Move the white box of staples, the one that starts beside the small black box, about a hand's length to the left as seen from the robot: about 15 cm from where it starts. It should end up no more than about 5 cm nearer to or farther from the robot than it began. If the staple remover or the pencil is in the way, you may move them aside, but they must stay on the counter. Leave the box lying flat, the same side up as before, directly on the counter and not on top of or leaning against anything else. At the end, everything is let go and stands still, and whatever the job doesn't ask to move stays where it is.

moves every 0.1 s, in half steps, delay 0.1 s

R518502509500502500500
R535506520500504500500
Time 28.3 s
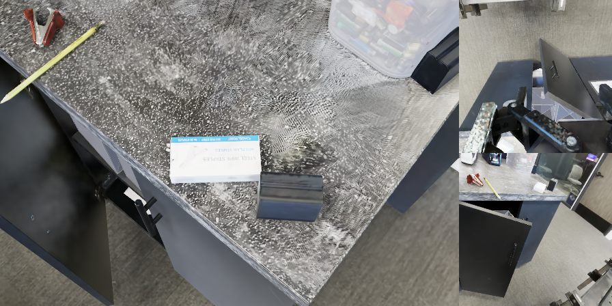C563 R389587269511599511425501566083e330473168

R572512538502510498500
R603516557502514496500
R634524573502520494500
R651530584502526494500
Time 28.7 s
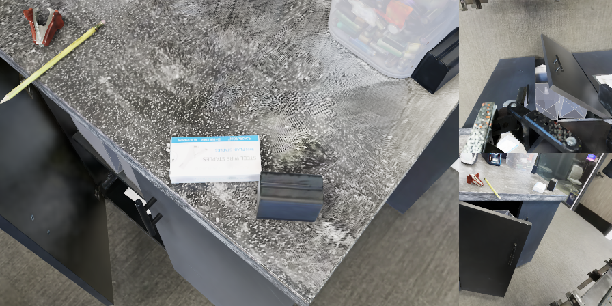C563 R400588274513598512429501570083e336474174

R661536592502532494500
R665540598504536494500
R665540600504540494500
R665540600504542492500
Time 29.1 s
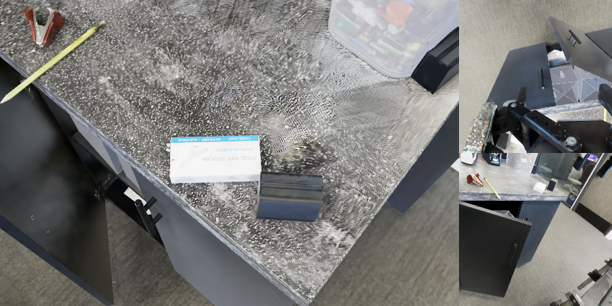C563 R422592285518598511441502581083e350476189

R665540598505546490500
R665542596505550490500
R665544594505552490500
R665544594503554488500
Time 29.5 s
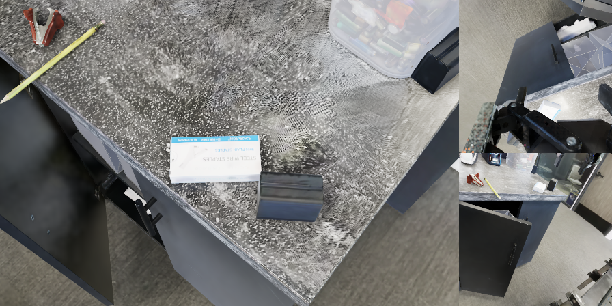C563 R447598298526596509466500594083e367487204

R663548592501554488500
R663548590501552488500
R646548583499542490500
R634546573497534490500
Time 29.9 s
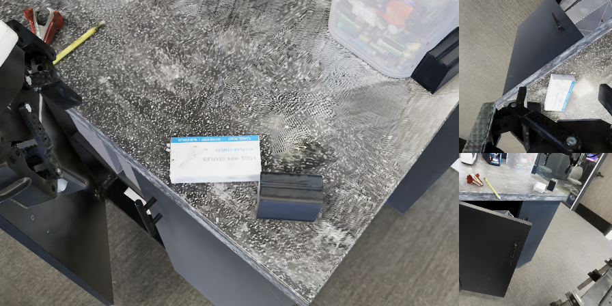C563 R468604309531595505489499599083e378500216

R605536557498522492500
R580528544496512494500
R550516529496506496500
R529506519
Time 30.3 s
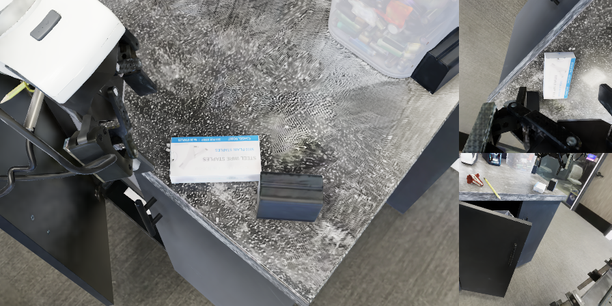C563 R478608314534594503495499600083e383510223

R514500509
R508498504
R504498500
hold
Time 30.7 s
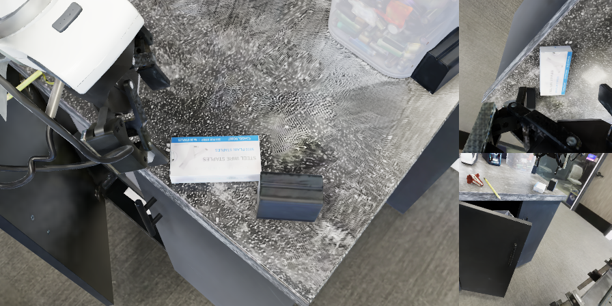C563 R480608315534594503496499600083e385514224

hold
R502504500
R502504500
hold
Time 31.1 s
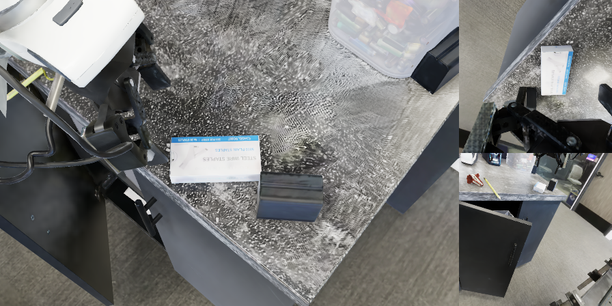C563 R480608315534594501496501600083e385514225

hold
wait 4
R516524505502500498500
R533548510502500496500
R533548510
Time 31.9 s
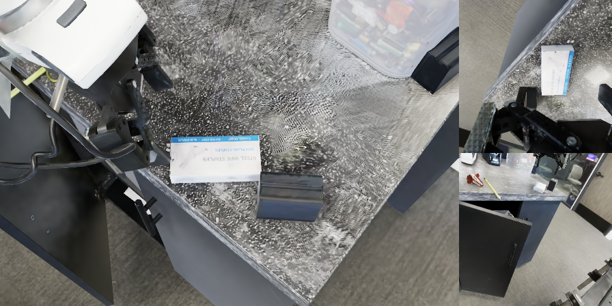C563 R482611315535594500497501600083e386517226

R543564516502500492500
R547568520503498488500
R551570523505498486500
R545558522505498488500
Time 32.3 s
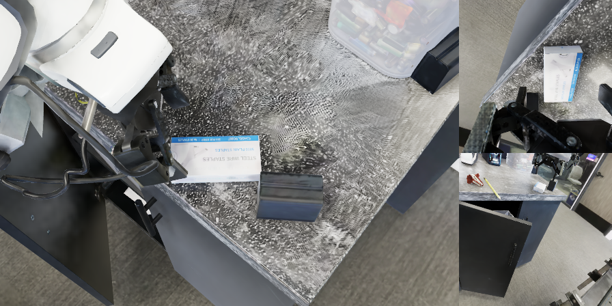C563 R486620315537593499497502600083e388523228

R541550520503498490500
R537540518504498492500
R533532516504496492500
R529528515504496494500
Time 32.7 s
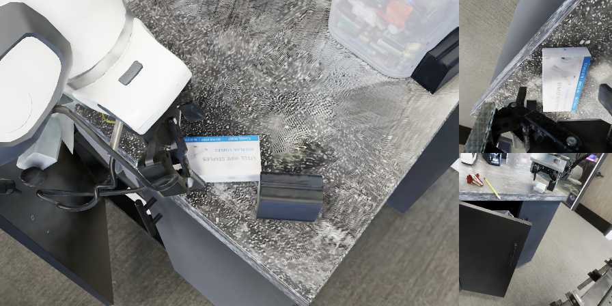C563 R489627316538592499497502600083e389531230

R527524513504496494500
R525518511504496496500
R522516509504496496500
R522516507504496496500
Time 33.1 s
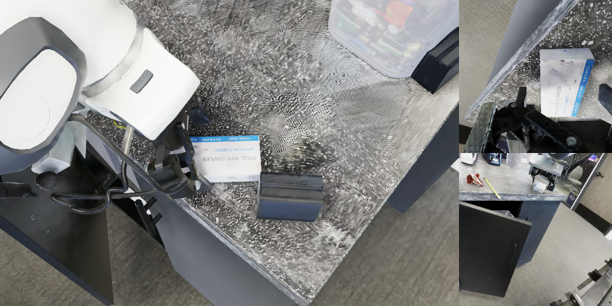C563 R491630317539592499497502600083e390535231

R522518507504496496500
R522518505
R520514505
R518510505
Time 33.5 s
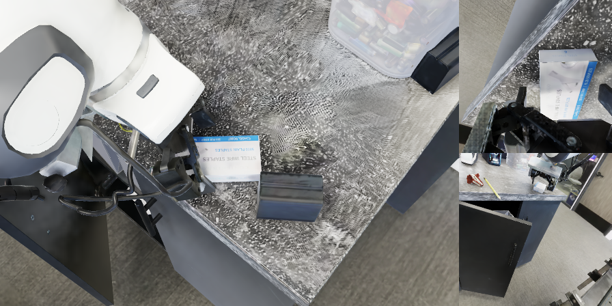C563 R492632317540592499498502600083e391537231

R516504505504496498460
R514502505504496498460
R512502505504496498460
R512502503504496498460
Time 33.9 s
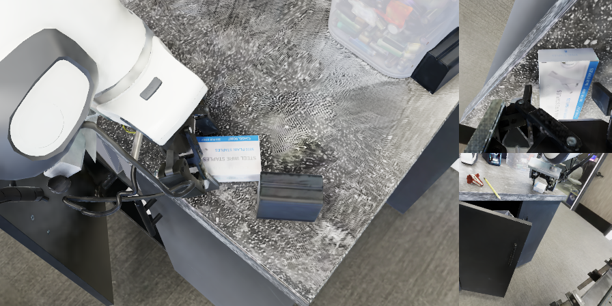C563 R493632317540592500498502600062e391538231

R510504503504496498460
R506504502502496498460
R504504502500498500460
R500504500500498500460
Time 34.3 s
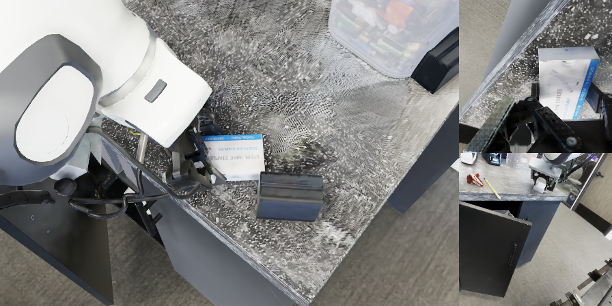C563 R494632318541591501496500600055e392539231

R498504500
R498504500
R498504500
R498504500
